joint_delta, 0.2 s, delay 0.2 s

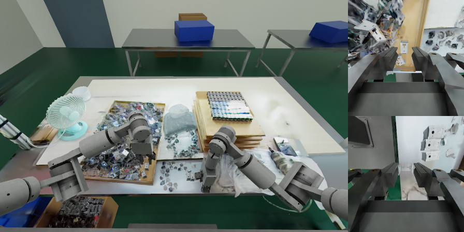R joints 128 -90 -118 -85 25 112 -38, 403 -152 60, 0 0 -100, 100 0 0, 33. L joints 45 97 -47 -75 -30 105 -67, 510 147 96, 1 1 -100, 1 -100 -1, 31. Torso joints 11. Base. Camera 105 2 851, 71 0 -71, 0 -100 1

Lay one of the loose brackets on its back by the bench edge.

R497500494529496468492495 L509498512525502465524501 B500500500
